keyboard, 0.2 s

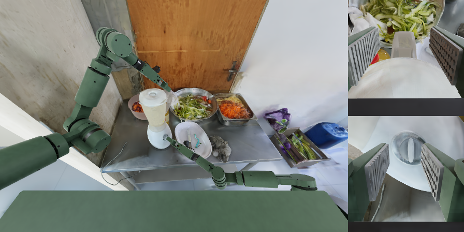R -22 670 403, -63 34 70, 57 81 12, 34. L -48 377 563, 46 79 41, 66 0 -75, 53. Base. Head 0 48. Camera 804, 0 74 68, 100 0 0

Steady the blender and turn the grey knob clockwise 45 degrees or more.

esc
